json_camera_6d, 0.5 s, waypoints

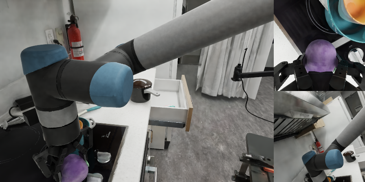R -165 194 439, 0 89 45, 64 -35 69, 58. Camera 614, 0 -89 -45
{"arm": {"position": [-0.165, 0.194, 0.439], "rotation": [-0.768, -0.291, 0.571, 0.640, -0.345, 0.686], "gripper": 0.058}}

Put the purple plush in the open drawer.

{"arm": {"position": [-0.086, 0.056, 0.416], "rotation": [-0.783, -0.244, 0.572, 0.622, -0.284, 0.730], "gripper": 0.018}}
